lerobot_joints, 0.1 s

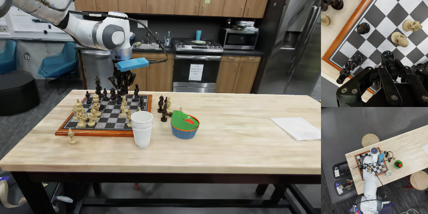R joints -6 24 -6 -94 4 120 -67, 664 -132 101, 2 1 -100, -79 61 -1, 25. Camera -68 -456 467, 85 16 -49, 21 -98 3
{"j1.pos": -6.5, "j2.pos": 23.7, "j3.pos": -5.9, "j4.pos": -94.3, "j5.pos": 4.1, "j6.pos": 120.5, "j7.pos": -66.7, "grip.pos": 29}

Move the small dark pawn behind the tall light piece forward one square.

{"j1.pos": -6.2, "j2.pos": 22.2, "j3.pos": -6.2, "j4.pos": -93.2, "j5.pos": 3.1, "j6.pos": 117.0, "j7.pos": -66.0, "grip.pos": 1}
